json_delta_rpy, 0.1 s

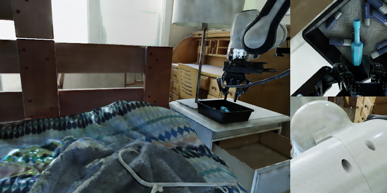R 542 -187 153, 8 -16 -98, 89 45 0, 35. Camera 280 671 359, 63 -73 -25, -75 -66 4

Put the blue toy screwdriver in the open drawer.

{"arm": {"position": {"x": 2.8, "y": 0.5, "z": -1.1}, "rotation": {"roll": 0.2, "pitch": -0.1, "yaw": 0.0}, "grip": 0.39}}
